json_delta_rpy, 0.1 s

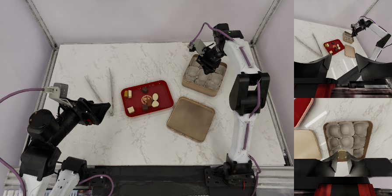R 475 -253 112, 22 33 -92, 89 -44 6, 30. L 183 194 312, 85 -51 -13, -39 -77 50, 87. Camera -169 7 955, 50 3 -86, 0 -100 -3

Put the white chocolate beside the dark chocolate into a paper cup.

{"right": {"position": {"x": 0.8, "y": -7.4, "z": -1.3}, "grip": 0.19}}
